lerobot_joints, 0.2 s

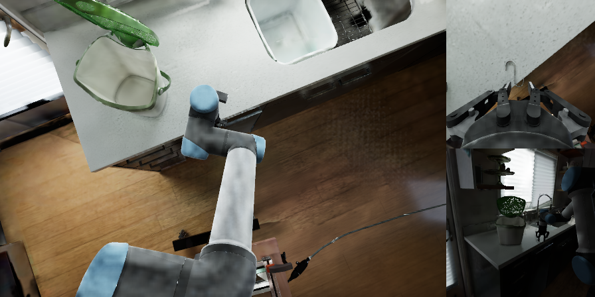R joints -206 -63 107 -134 -90 7, 577 -133 31, 0 0 -100, -54 -84 0, 41. Camera 360 -129 919, 12 -3 -99, -25 -97 0
{"j1.pos": -206.2, "j2.pos": -62.5, "j3.pos": 106.8, "j4.pos": -134.3, "j5.pos": -89.8, "j6.pos": 6.7, "grip.pos": 48}

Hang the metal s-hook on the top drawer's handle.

{"j1.pos": -206.0, "j2.pos": -61.7, "j3.pos": 107.5, "j4.pos": -135.7, "j5.pos": -89.8, "j6.pos": 6.9, "grip.pos": 48}
